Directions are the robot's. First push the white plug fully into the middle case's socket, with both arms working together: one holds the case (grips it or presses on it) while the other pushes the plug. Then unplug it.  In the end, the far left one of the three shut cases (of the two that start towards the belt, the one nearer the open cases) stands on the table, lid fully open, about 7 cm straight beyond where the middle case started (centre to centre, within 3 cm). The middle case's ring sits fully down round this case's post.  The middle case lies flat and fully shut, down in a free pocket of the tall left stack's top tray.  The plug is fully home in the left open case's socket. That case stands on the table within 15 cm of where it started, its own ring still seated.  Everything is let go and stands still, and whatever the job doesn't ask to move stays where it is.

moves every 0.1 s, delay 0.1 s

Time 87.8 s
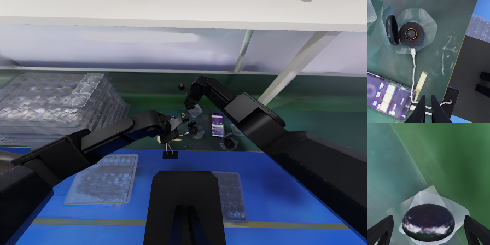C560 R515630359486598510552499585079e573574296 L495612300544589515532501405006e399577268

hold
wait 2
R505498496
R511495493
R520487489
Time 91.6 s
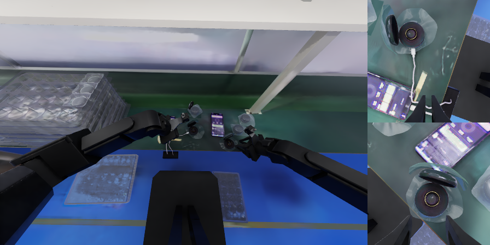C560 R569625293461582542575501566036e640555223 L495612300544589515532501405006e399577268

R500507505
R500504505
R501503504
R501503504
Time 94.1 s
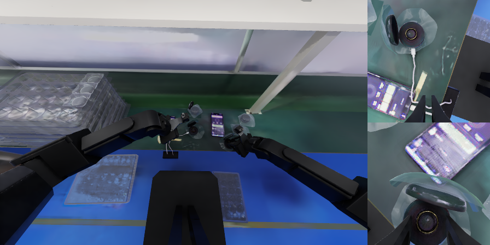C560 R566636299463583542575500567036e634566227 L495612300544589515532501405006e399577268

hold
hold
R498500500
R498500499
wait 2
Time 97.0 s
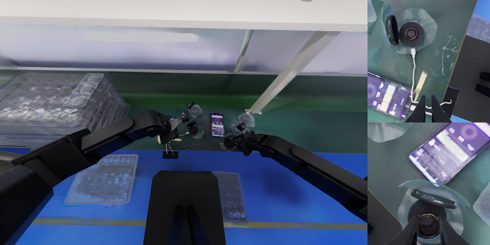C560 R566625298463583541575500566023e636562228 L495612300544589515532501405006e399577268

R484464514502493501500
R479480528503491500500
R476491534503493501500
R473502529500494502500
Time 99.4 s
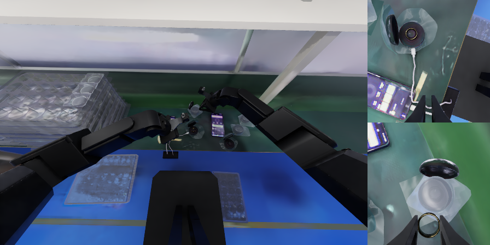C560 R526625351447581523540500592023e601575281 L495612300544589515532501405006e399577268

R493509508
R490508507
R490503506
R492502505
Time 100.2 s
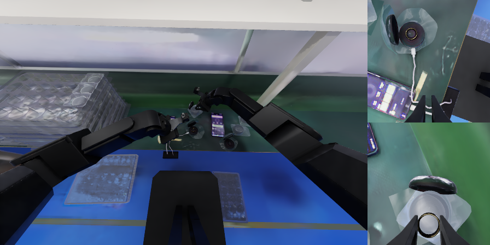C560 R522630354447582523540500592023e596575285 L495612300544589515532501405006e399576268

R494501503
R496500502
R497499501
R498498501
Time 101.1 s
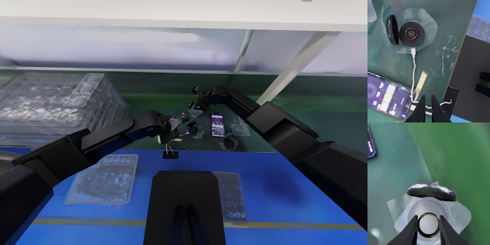C560 R520630355447582523540500592023e594574286 L495612300544589515532501405006e399576268

hold
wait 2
R501503499
R501506499
R501507498
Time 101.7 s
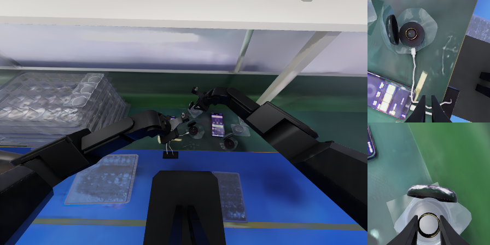C560 R520631355447582524539499592023e594575287 L495612300544589515532501405006e399576268

R501509497
R500509497
R500510496
R500509497
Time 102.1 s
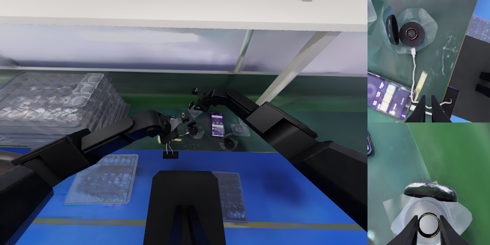C560 R521633355447582524540499592023e593575287 L495612300544589515532501405006e399576268

R500507497
R500505497
R500503496
R500503497
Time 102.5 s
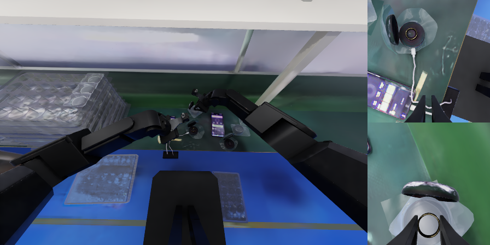C560 R521634355447582524540499592023e593575287 L495612300544589515532501405006e399576268

R500503497
R500501498
R500501498
R499501498
R500501498
R500501498
R500501498
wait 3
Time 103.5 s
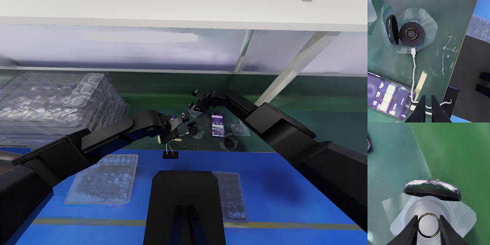C560 R521634355447582523540499592023e593575287 L495612300544589515532501405006e399576268

hold
R499500501
R499501501
hold
R498500500
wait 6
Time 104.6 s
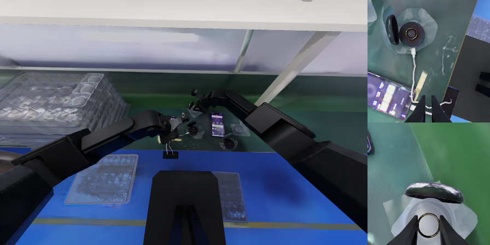C560 R520634355447582523539499592023e593575287 L495612300544589515532501405006e399576268

R503500502
R504499503
R505499503
R504500503
R503502501
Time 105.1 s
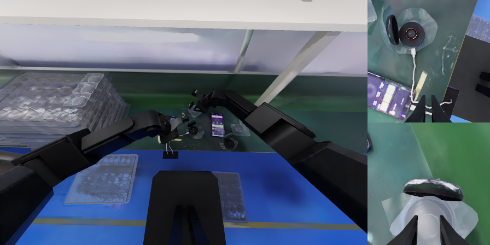C560 R521635355447582523539500592023e593575287 L495612300544589515532501405006e399576268

R501505500
R501503501
R501503501
R501503501
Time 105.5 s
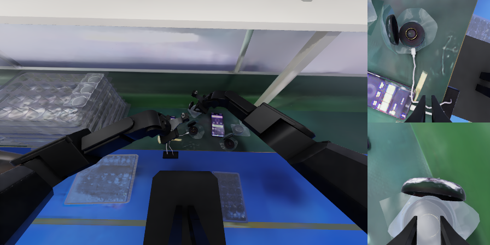C560 R521636355447582523539499592023e592575287 L495612300544589515532501405006e399576268

R501503500
R502502500
hold
hold
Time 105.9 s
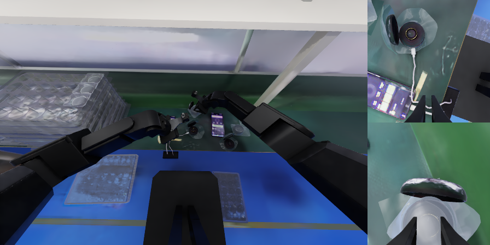C560 R521637355447582523539499592023e592575287 L495612300544589515532501405006e399576268

R501501500499500499514
R501501500499500499513
R501500501500500500509
hold
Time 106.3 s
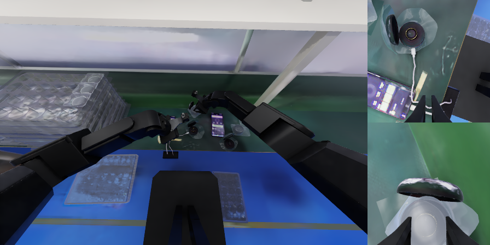C560 R521637355447582524540499592034e592575287 L495612300544589515532501405006e399576268

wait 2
R500495500
R501490502
R502484502
R502478503
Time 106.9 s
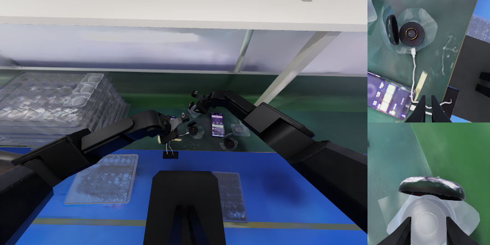C560 R521637354449583521539500592034e593575287 L495612300544589515532501405006e399576268

R508468499
R518461496 Le498494504
R526460497503502502500 Le497493505
R530468493503504502500
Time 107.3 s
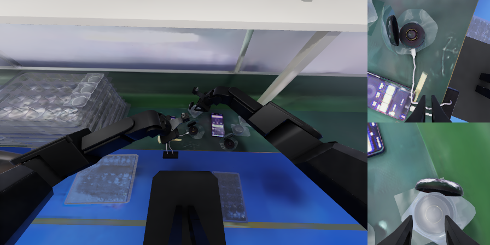C560 R525626352448583521538500592034e598574284 L495612300544589516532501405006e399576268

R530472489503504502500
R529475489502504502500
R534481492503507503505
R536485493504510504505
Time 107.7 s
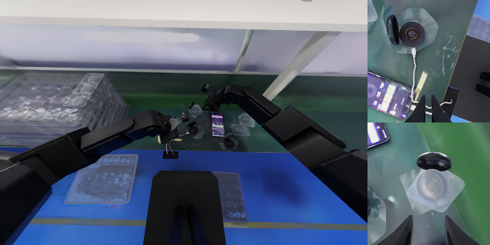C560 R534619348449582526544500590036e609573276 L495612300544589516532501405006e399575269

R539491489504510503500
R540492489504510502500 L508500501
R540489491504510502500 L515500503e512502513
R540489491504510503500 L522500504e517504516
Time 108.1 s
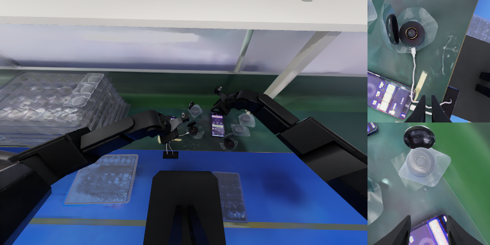C560 R548619343450579535556499583039e618573265 L496612300543589516533500406006e401576271

R542491491504511503507e523496465 L534499505
R541491490504511502507e521496465 L540501506
R540491490504510502500 L544501506
R527489495503506501500 L530500505
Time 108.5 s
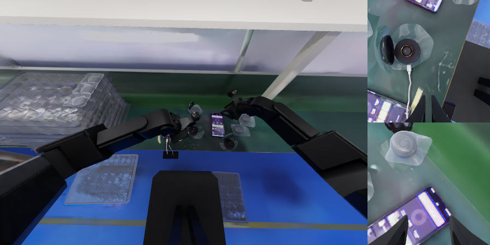C560 R561620339453576544567499574045e625572253 L509612301544589515532500405006e410579277

R530490496503507501500 L529501505
R531488495505509503500 L533502507e531502520
R542492489503510501500 L544500506e540502525
R530492492502506500500 L531499504
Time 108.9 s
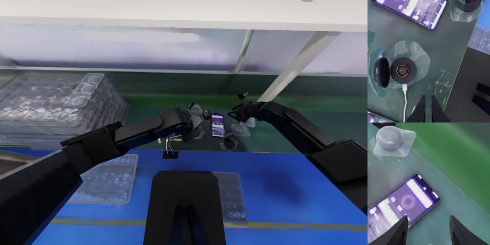C560 R573620336456574551575498566045e629570245 L520612303544589515532500405006e421581282

R528488496503507501507 L529501504
R530487495505509503507 L533503506
R540491489504510501500 L544500506
R530492493502506500500 L532498504e529495517
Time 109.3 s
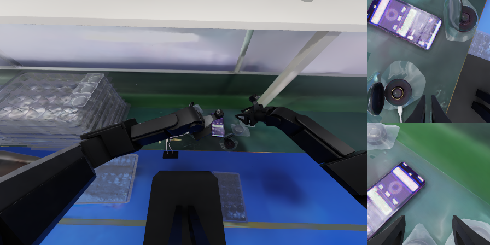C560 R584620332461571558582498557051e633566237 L532612304544588515532500405006e431582287

R527489496503506501500 L528502505e526493516
R531488496504509502500 L531504507
R542492490503510501500 L542505506
R528491493502506500500 L533502501
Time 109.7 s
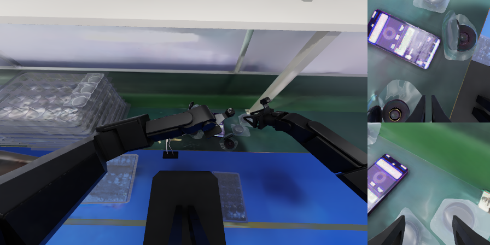C560 R594619329465569564587500549051e636562230 L542613306544589515532500405006e442581292

R528490497502506500506 L527505504
R528489498504507501506e505491485 L526507506
R533492495502507500500e505490484 L529508505e529494508
R526493497502506500500 L526503502e524493508
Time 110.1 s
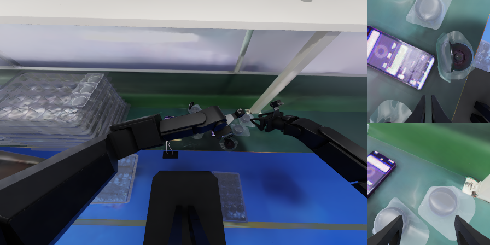C560 R603619326469567568591500541056e638559225 L552616307544588516532501405006e452580294

R522491500502505500500 L519502503
R519490500502504499500 L516504502
R519491500502504499500 L517504499
R517491500502504500500 L516502499
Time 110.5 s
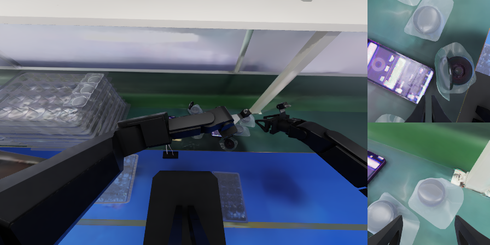C560 R607619325471566569592500538056e639558222 L556617308543589516532501405006e457579295

R516491501502504500500 L514501500
R514491502502503499500 L512501500
R513490502 L512501500e511494505
R514490501502502499500 L513500500e512493505
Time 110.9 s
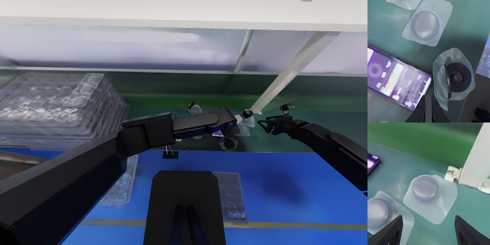C560 R609619324473565571594501535056e639557221 L559618308544589515533500406006e460579295

R514490501501503499500 L511499501
R511491502 L510499500
R507490504 L507499498
R506490504 L506499498
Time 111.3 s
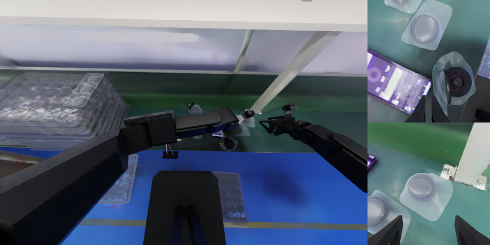C560 R611619323474565571594501534056e639556220 L560618309543589516533501405006e462578296

R506490504 L506498498
R506490504 L506498498
R505492503 L505498498
R501495502 L503499499
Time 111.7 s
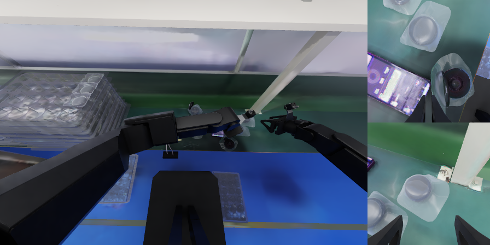C560 R613617324475565572595500533056e640556220 L562618308544589516532501405006e462578296

R499498501
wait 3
L501504498
L502509497
L503516495
